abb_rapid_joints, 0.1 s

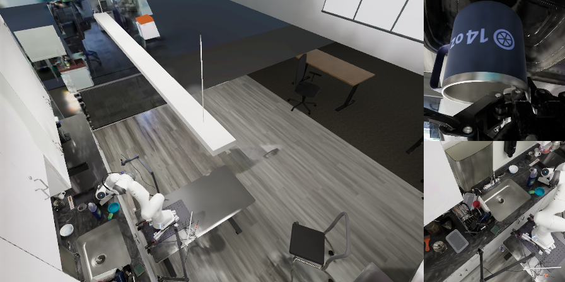R joints -61 40 4 -101 -102 164 110, 415 -623 266, 14 -68 -72, 97 26 -5, 9. Camera 81 1093 2381, -38 -58 -72, -84 54 0
MoveAbsJ [-61.0,39.9,3.9,-101.4,-102.2,163.8,110.1], vmax, fine, tool0;
g_MoveTo 9.0;

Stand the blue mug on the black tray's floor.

MoveAbsJ [-60.7,42.1,3.9,-99.5,-107.6,163.5,116.0], vmax, fine, tool0;
g_MoveTo 0.0;
